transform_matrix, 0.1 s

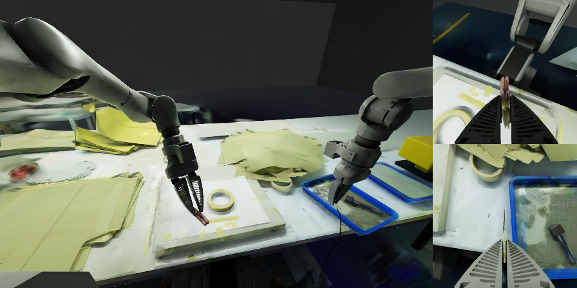R 217 -397 90, 8 3 -100, 34 -94 0, 5. L 150 83 123, -48 -32 -81, -56 83 0, 18. Base. Camera -243 23 553, 89 -1 -46, -1 -100 0
right matrix: 0.937 0.339 0.079 0.217 0.339 -0.941 0.026 -0.397 0.083 0.003 -0.997 0.090; gripper: 0.005
left matrix: -0.676 -0.556 -0.484 0.150 -0.453 0.831 -0.322 0.083 0.581 0.001 -0.814 0.123; gripper: 0.018
base: 0.000 0.000 0.000

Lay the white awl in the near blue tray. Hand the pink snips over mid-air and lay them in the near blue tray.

right matrix: 0.931 0.357 0.083 0.220 0.356 -0.934 0.025 -0.407 0.087 0.006 -0.996 0.093; gripper: 0.000
left matrix: -0.650 -0.597 -0.471 0.157 -0.486 0.802 -0.346 0.068 0.585 0.004 -0.811 0.122; gripper: 0.000
